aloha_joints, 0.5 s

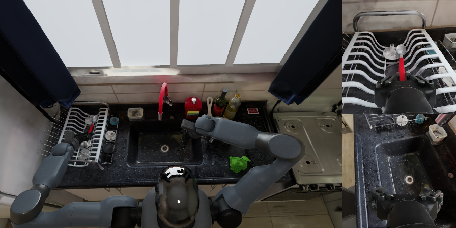R joints -97 -52 71 117 98 -34 -24, 394 -33 165, 11 42 -90, 97 -24 0, 102. L joints 59 14 -1 -91 -96 14 12, 528 560 65, 72 -9 -69, -12 -99 0, 17. Camera -84 23 1232, 54 -2 -84, -3 -100 0
[1.025, 0.241, -0.019, -1.588, -1.676, 0.250, 0.209, 0.16, -1.693, -0.915, 1.241, 2.034, 1.711, -0.598, -0.421, 0.99]

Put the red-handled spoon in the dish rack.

[1.029, 0.232, -0.025, -1.581, -1.669, 0.251, 0.208, 0.31, -1.693, -0.915, 1.241, 2.034, 1.711, -0.598, -0.421, 1.00]
